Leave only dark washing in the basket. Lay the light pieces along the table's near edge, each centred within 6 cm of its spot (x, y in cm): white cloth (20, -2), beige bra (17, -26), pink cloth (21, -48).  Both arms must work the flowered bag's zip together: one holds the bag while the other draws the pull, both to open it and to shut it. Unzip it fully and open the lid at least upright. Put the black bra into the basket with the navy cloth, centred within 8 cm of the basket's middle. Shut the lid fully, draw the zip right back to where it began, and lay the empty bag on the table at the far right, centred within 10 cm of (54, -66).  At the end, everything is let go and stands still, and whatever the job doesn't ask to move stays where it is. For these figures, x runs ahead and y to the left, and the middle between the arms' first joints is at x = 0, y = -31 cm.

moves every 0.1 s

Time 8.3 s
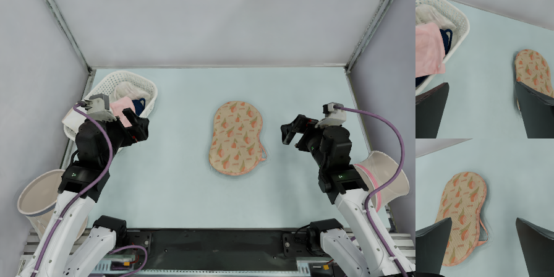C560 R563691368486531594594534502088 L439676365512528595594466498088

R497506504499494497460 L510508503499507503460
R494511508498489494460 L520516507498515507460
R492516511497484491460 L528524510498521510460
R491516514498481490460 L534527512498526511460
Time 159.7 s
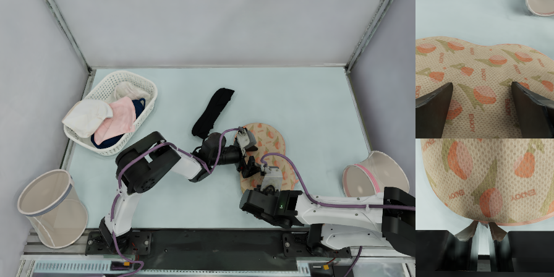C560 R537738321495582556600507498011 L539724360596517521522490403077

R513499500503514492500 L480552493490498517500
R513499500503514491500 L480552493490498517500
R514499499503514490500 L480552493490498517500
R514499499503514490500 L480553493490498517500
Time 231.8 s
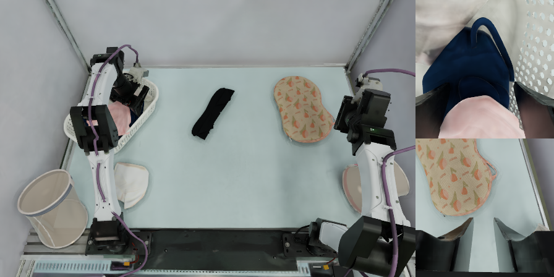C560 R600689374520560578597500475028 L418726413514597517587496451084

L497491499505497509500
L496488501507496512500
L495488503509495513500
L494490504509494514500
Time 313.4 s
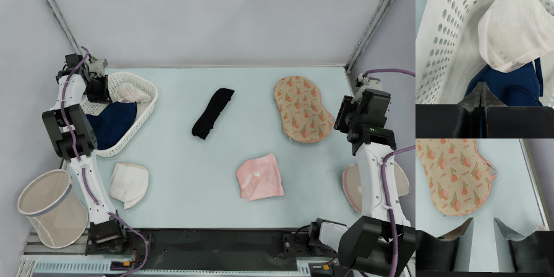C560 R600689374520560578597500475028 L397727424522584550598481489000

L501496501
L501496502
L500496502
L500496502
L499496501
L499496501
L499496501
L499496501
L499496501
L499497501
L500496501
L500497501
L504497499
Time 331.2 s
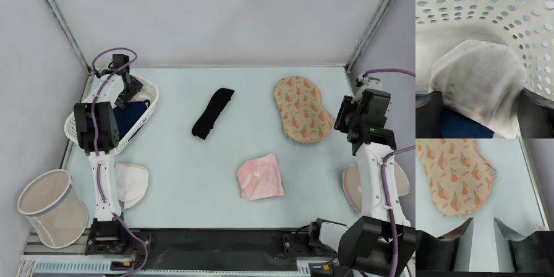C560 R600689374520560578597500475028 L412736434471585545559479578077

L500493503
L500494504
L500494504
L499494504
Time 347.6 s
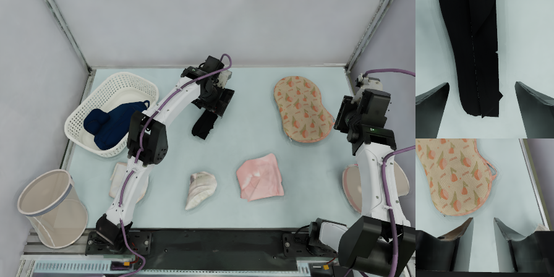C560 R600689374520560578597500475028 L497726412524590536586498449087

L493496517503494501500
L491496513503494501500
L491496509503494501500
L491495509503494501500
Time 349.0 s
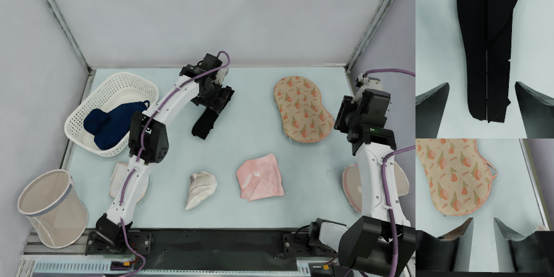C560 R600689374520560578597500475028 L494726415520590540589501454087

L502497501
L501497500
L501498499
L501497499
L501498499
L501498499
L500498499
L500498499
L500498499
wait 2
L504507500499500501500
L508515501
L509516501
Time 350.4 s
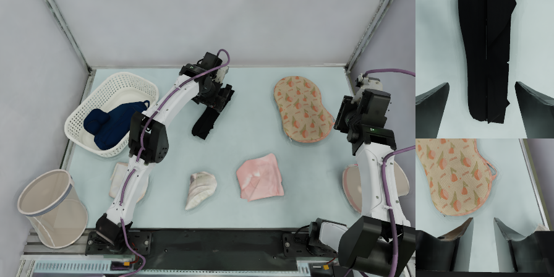C560 R600689374520560578597500475028 L495724416521588542589501454087

L508526500497500502500
L506535499496500502500
L507539499495500503500
L506539497495500503500
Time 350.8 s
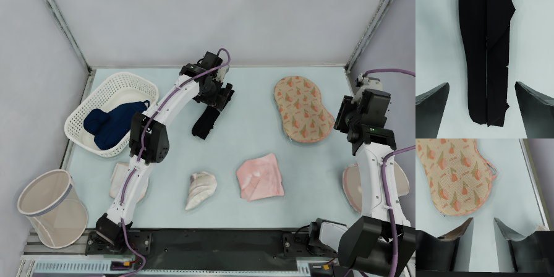C560 R600689374520560578597500475028 L496725417522588542589500454087

L505540497495500503500
L505538496496500502500
L505537496496500502500
L504538495496500503500
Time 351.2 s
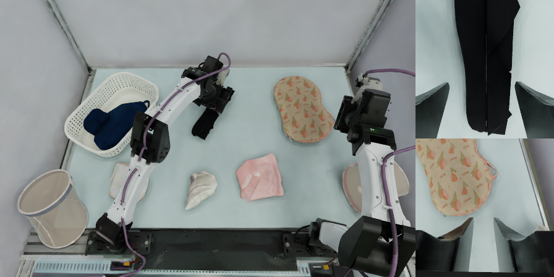C560 R600689374520560578597500475028 L496729417521589541589501454087

L505530496497500502500
L505528497497500502500
L504527495496500502500
L504525495496500502500
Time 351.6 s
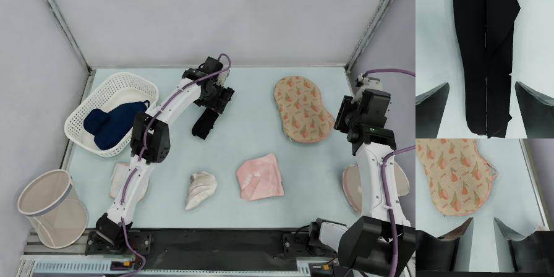C560 R600689374520560578597500475028 L496731418521589541589500454087

L504525495496500502500
L504525495496500502500
L504525495496500502500
L503524495497500502500
L502520496497500502500
L500511498
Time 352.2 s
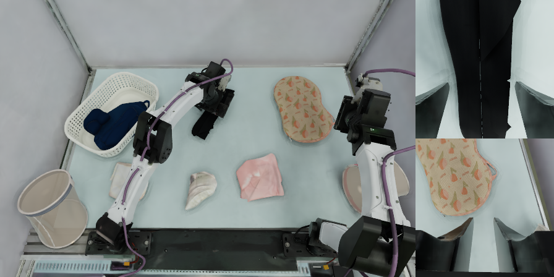C560 R600689374520560578597500475028 L497737416520590538588500453087

L499503500
L498498502
L499495502
L499495502
L499495502
L499495502
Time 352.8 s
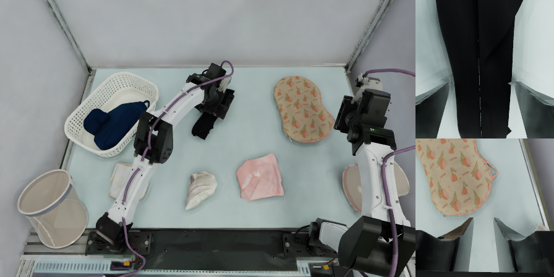C560 R600689374520560578597500475028 L497738416519590538588501453087

L499495501
L499497500
hold
hold
hold
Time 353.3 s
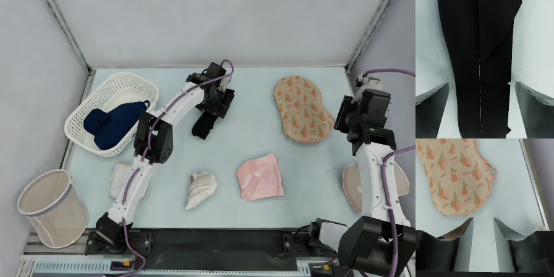C560 R600689374520560578597500475028 L498737417520590539588501453087

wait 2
L500502500
L500505500
L500507500
L500510500
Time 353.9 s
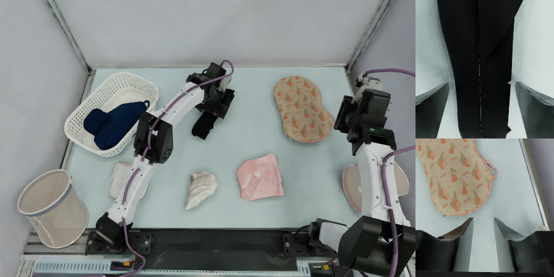C560 R600689374520560578597500475028 L497738416519590538588501453087

L500513500
L500513500
L501512501
L500500500
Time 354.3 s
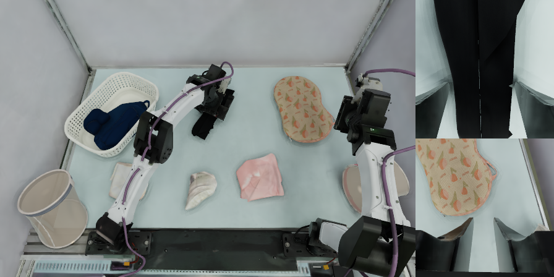C560 R600689374520560578597500475028 L497739416519591538588501453087

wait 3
L499503498499500501500
L498506497
L498506496498500501500
L498506497498500501460
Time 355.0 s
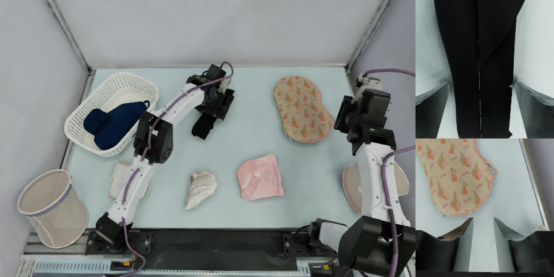C560 R600689374520560578597500475028 L497739416519590538588501453082

L498506497498500501460
L498506497498500501460
L497509495497500502460
L497511495497500502460
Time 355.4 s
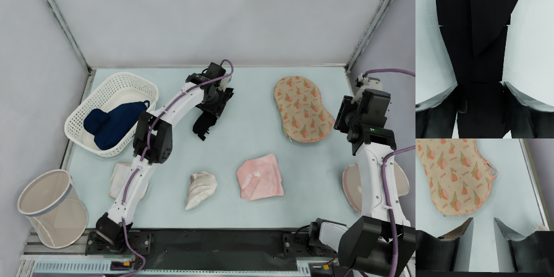C560 R600689374520560578597500475028 L498735417521589541588500453048

L497515494496500502460
L494526491494500504460
L494531489492500504468
L494530489493500504468
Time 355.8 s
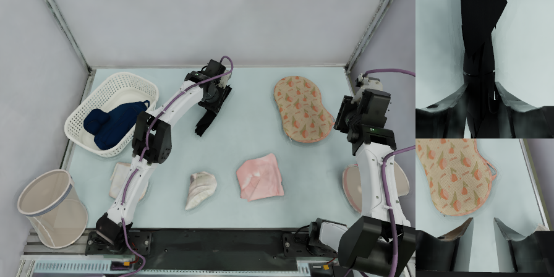C560 R600689374520560578597500475028 L498733418522588542589500454032

L494529490493500504468
L495529489493500504490
L494528489493500504490
L494528489493500504490
L493528490493500504490
L494528489493500504490
L494528489493500504490
L494528489493500504490
L494528490493500504490
L497514495496500502490
L500501499500500500490
L500497499
L500493498
L499489498501500499490
L499485498
L498481498
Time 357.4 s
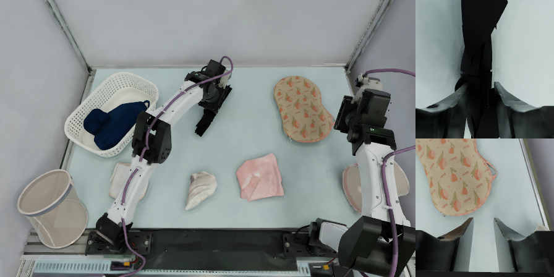C560 R600689374520560578597500475028 L498733418522588543589500454032

L498477497502500499490
L499477497
L499478497
L498478497
L498478497
L498478497
L499478498
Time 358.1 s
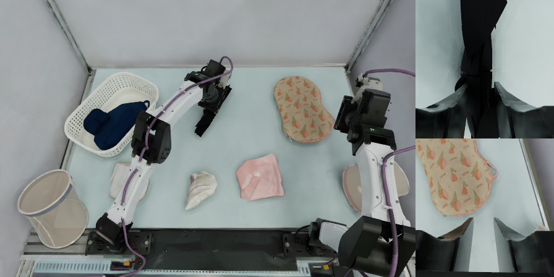C560 R600689374520560578597500475028 L498733417521588542589501454032

L499479499
L500480501502500498490
L502482504503500498490
L503485505504500497490
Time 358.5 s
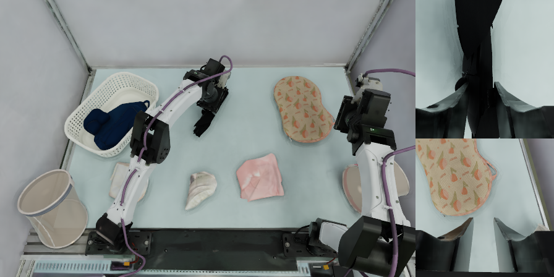C560 R600689374520560578597500475028 L497731416521589541589501454032

L505488506504500497490
L505490507504500497490
L504494506503500498490
L504499506
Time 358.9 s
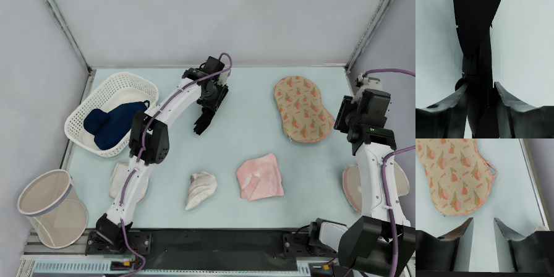C560 R600689374520560578597500475028 L497728416522588542589501454032

L503500505
L503500504
L502503503
L501505501
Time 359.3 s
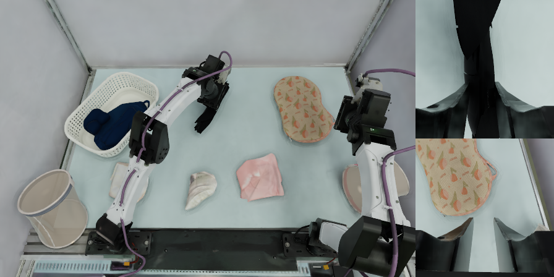C560 R600689374520560578597500475028 L498726417523587544589500454032

L500506500
L500506499
L500507499
L500508498
L499507499
L499507499
L499507499
L500507498
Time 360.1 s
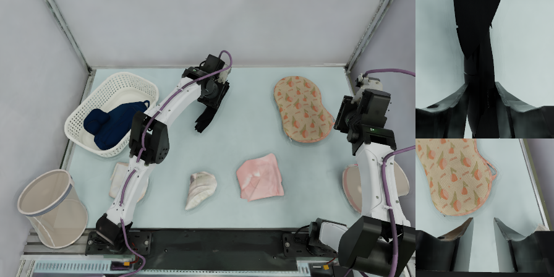C560 R600689374520560578597500475028 L498726418523586545589500454032

L499507498
L499505499
L499503499
L500502499
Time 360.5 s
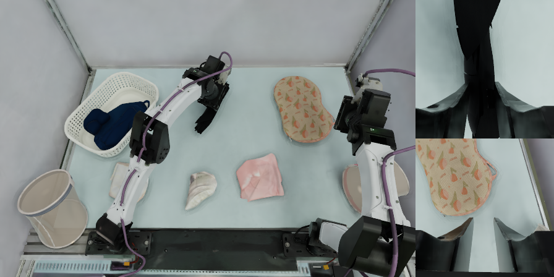C560 R600689374520560578597500475028 L498727418523587544589500454032

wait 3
L494486493
L489471487
L484458481501500500490
L481442476
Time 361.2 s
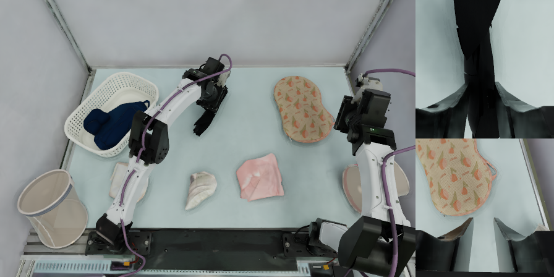C560 R600689374520560578597500475028 L497729415521589541589501454032

L479426476504501498490
L479420479506501496490
L470428477504502497490
L461441475
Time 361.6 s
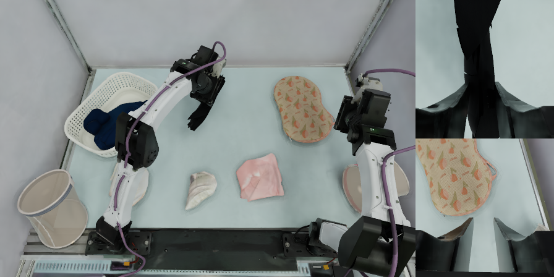C560 R600689374520560578597500475028 L492707409524586546589500454032

L453456476
L450466478498502502490
L455473480498503502490
L456477482499503501490
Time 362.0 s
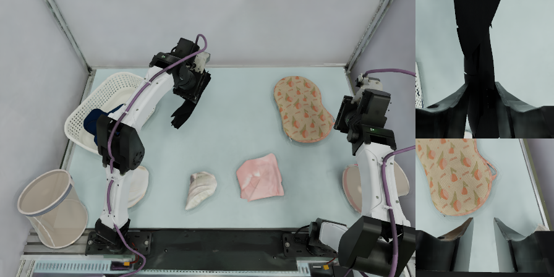C560 R600689374520560578597500475028 L479699406522587545589500455032

L455480482499504501490
L456482482499504501490
L454480485500504500490
L454480484500504500490
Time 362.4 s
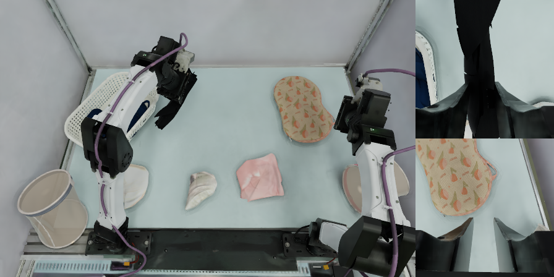C560 R600689374520560578597500475028 L465697403521588543589501455032

L457482483499505500490
L456483482499505500490
L456483482499505500490
L458486480499505500490
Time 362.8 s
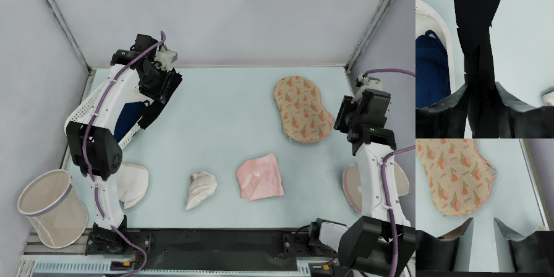C560 R600689374520560578597500475028 L452695402520589541589501455032

L457485481499505500490
L457485480499506500490
L460485481499506500490
L459486484499506500490
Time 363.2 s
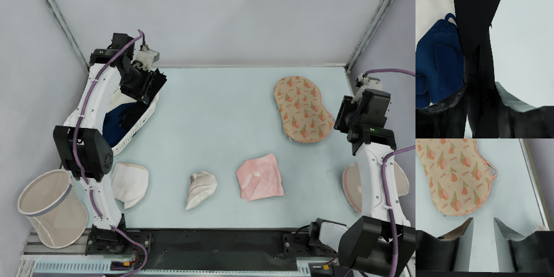C560 R600689374520560578597500475028 L438693400519590540589501455032

L458487486500506500490
L464487488501506500490
L463485495503505500490
L463485501504505500490
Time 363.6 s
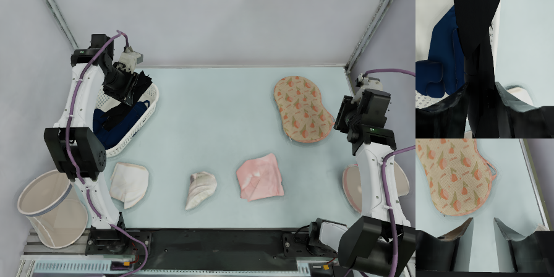C560 R600689374520560578597500475028 L425692399518590539589502455032

L469485503505506499490
L468491509505505499490
L468500512503505499490
L474504512501505499490
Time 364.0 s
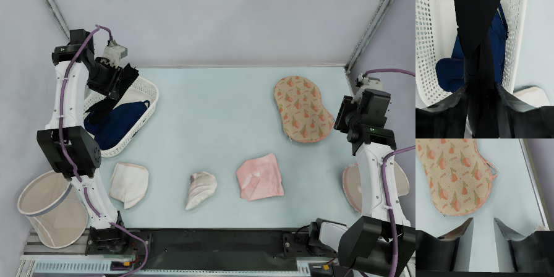C560 R600689374520560578597500475028 L413689403517588544589505454032

L471505514502505499490
L472505513502505499490
L477502511503505498490
L482508508500505498490
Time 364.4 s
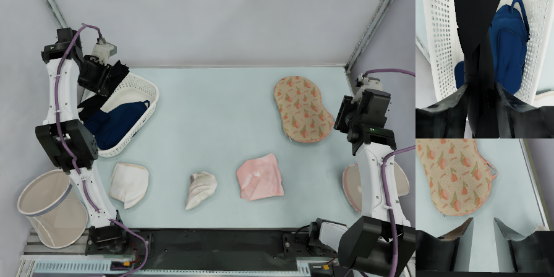C560 R600689374520560578597500475028 L403691408517587546589507454032

L489514504498505497490
L494517503497505497490
L498514500497504497490
L499511498497503497490
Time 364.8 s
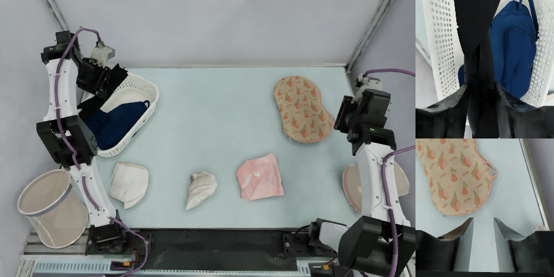C560 R600689374520560578597500475028 L401696410518588543588505452032

L500508497498503497490
L501507497498503497490
L501509497497502497490
L501511497497502497490
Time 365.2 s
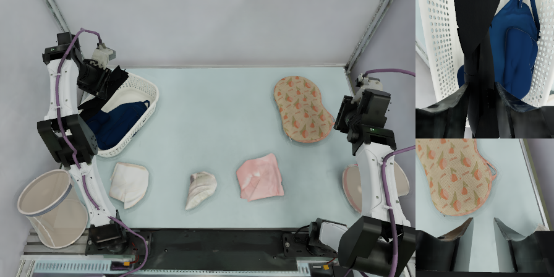C560 R600689374520560578597500475028 L401699410519589541588504452032

L501511497496502497490
L501510496497502497490
L501507496497502497490
L501503495498502497490
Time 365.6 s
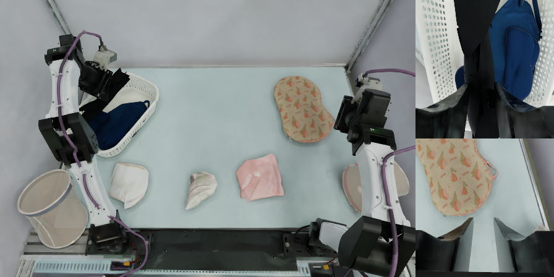C560 R600689374520560578597500475028 L401702410519590539588502452032

L501502495499502497490
L501501495499502497490
L501500495499502497490
L501500495499502497490
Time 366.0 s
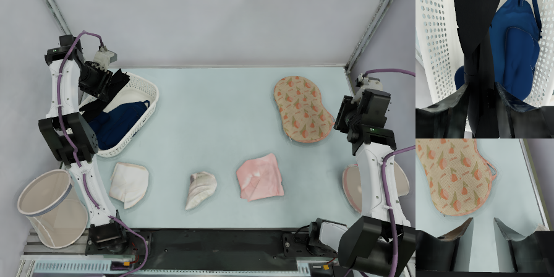C560 R600689374520560578597500475028 L401702410520590539587502452032

L501500495499502498490
L501500497
L502500498
L502500499
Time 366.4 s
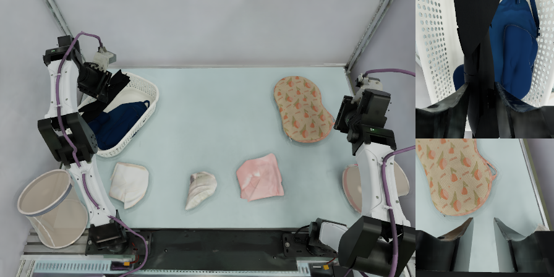C560 R600689374520560578597500475028 L401702409522590538587500450032

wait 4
L500502501
L501505501
L501508502
L502511502
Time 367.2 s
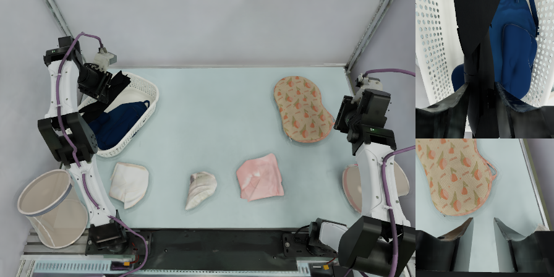C560 R600689374520560578597500475028 L401703409522590537587499450032

L502511503
L502510504501500500490
L502508505
L502508506
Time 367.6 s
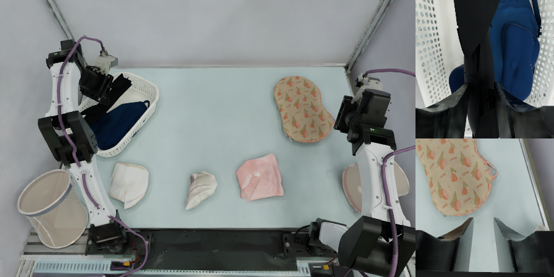C560 R600689374520560578597500475028 L401707409522591536587498450032

L503509505
L503509505
L503509505501499500490
L503508505
